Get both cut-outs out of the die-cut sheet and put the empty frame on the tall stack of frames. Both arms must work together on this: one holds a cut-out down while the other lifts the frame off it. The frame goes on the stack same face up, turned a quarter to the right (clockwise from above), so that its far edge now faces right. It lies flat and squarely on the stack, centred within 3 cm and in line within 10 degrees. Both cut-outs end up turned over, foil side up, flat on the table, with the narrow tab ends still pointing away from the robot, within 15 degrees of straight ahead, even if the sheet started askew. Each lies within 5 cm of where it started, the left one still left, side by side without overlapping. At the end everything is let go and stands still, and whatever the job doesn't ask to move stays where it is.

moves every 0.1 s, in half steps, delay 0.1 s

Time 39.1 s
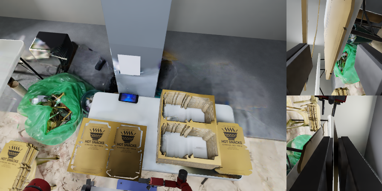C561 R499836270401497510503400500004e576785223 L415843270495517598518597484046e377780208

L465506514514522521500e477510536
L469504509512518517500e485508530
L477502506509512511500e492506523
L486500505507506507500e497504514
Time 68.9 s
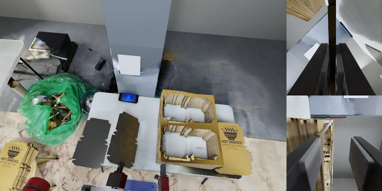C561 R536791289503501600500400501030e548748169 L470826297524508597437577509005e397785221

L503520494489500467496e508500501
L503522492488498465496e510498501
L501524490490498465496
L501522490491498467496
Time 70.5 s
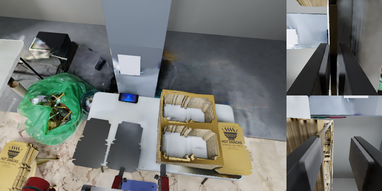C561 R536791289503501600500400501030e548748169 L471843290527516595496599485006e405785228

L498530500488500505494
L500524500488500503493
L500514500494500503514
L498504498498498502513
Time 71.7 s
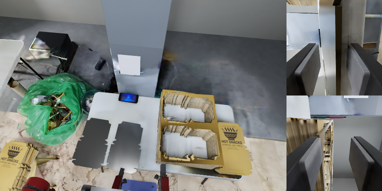C561 R536791289503501600500400501030e548748169 L470848288525524594494597477028e405785226

L494496484500500500507
L496498484
L497498486
L497498488
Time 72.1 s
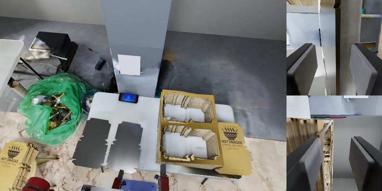C561 R536791289503501600500400501030e548748169 L469847285525524594494597477035e404785224

L497498488
L499498492
L499488494500502500540
L499476492500502500540
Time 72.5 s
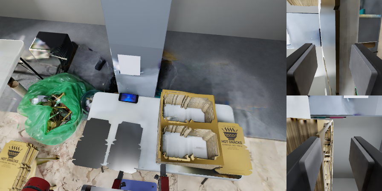C561 R536791289503501600500400501030e548748169 L469846283525524594494597477043e402784222

L497474488500500500526
L497486492500500500505
L500498496
hold
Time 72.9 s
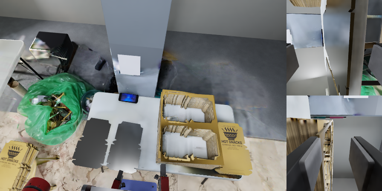C561 R536791289503501600500400501030e548748169 L469842282526524594494597477077e399784218

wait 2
L500500500498498500500e499498494
L504500502492498503500e498494482
L506498503486498505500e495490468
L505494508482496506500e496486456
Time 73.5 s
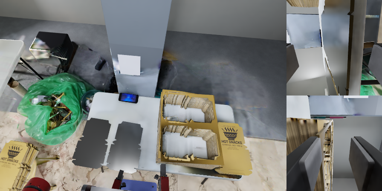C561 R536791289503501600500400501030e548748169 L470842282525528593492596473077e398783215

L503490508480498504500e495482452
L501484510482500502500e495480452
L495482511486500501500e498480456
L493482509490500501500e498482464
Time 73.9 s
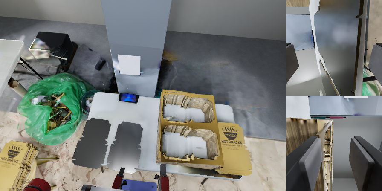C561 R536791289503501600500400501030e548748169 L471840285524541588489591461077e397780206

L494488505e498488478
L496494502e499496490
hold
hold
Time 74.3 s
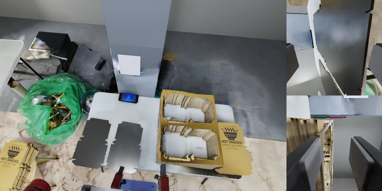C561 R536791289503501600500400501030e548748169 L470838286524543587489590458077e397778202

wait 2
L501502506
L501504512
L502504516
L504502518
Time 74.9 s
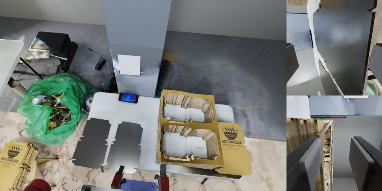C561 R536791289503501600500400501030e548748169 L470838287524544587489590458077e397778203

L504500522
L505500528
L505500530
L505498530
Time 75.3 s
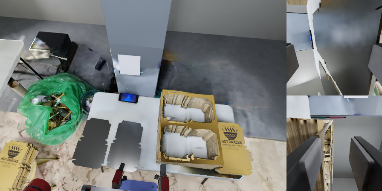C561 R536791289503501600500400501030e548748169 L471839292524544587489590458077e399779205

L505498526
L505500526
L505500528
L503498528
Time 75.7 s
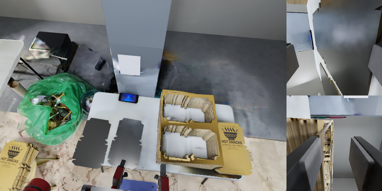C561 R536791289503501600500400501030e548748169 L472839297524544587489590458077e401780208

L503498526
L500500500
L500500500500500500500
L499502492
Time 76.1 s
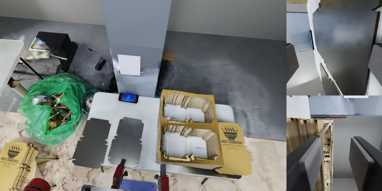C561 R536791289503501600500400501030e548748169 L472839298524544587488590458077e401780208

L499500490
L500500496
hold
hold
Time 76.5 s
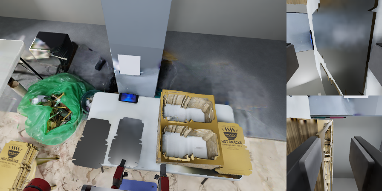C561 R536791289503501600500400501030e548748169 L472839297524544587488590458077e401780208

L497494490
L494488480
L496484478
L496478482
L496476484
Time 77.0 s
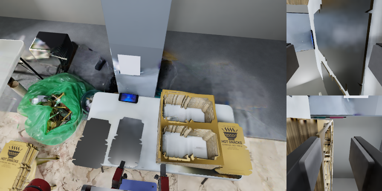C561 R536791289503501600500400501030e548748169 L471836294524544587488590458077e400779205

L496478484
L497478486
L497486492
L498496496
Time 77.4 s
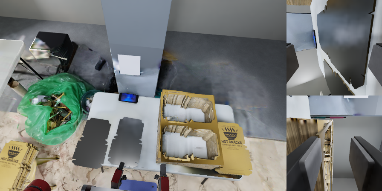C561 R536791289503501600500400501030e548748169 L470831291524544587488590458077e399776200

hold
hold
hold
hold
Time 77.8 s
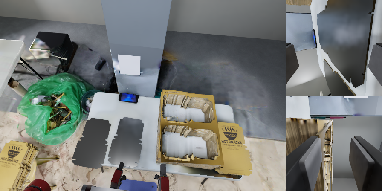C561 R536791289503501600500400501030e548748169 L470831291524544587488590458077e399776199

hold
hold
hold
hold
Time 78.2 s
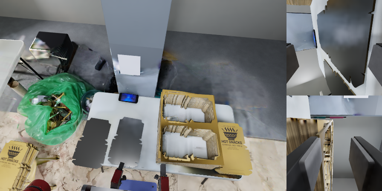C561 R536791289503501600500400501030e548748169 L470831291524544587488590458077e399776199

hold
hold
hold
hold
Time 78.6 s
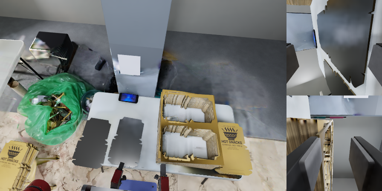C561 R536791289503501600500400501030e548748169 L470831291524544587488590458077e399776199

done
